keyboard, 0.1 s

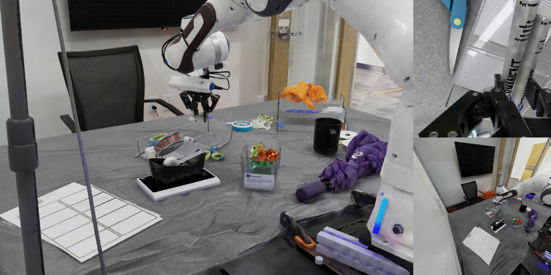R -18 408 1366, 6 97 22, -92 -3 39, 30. Camera 502, 0 33 94, 100 0 0

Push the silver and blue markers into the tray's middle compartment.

> a7 s5 i1 e3 l1 x30
